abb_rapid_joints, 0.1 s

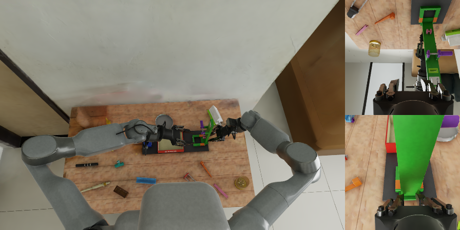R joints 30 35 -100 71 51 12 -54, 493 -251 38, -1 58 -82, 100 2 0, 28. L joints 141 53 -93 -107 101 -5 -21, 414 -132 276, 2 -87 -50, 100 3 0, 50. Camera 48 -18 1272, 44 -2 -90, -4 -100 0
T_ROB_R: MoveAbsJ [29.6,34.7,-100.4,71.4,50.6,11.6,-53.9], vmax, fine, tool0;
T_ROB_R: g_MoveTo 27.7;
T_ROB_L: MoveAbsJ [140.8,52.7,-92.7,-106.5,101.3,-5.0,-20.5], vmax, fine, tool0;
T_ROB_L: g_MoveTo 50.3;

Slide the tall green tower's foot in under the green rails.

T_ROB_R: MoveAbsJ [29.8,34.8,-100.2,72.1,50.6,11.1,-53.4], vmax, fine, tool0;
T_ROB_R: g_MoveTo 27.2;
T_ROB_L: g_MoveTo 50.6;
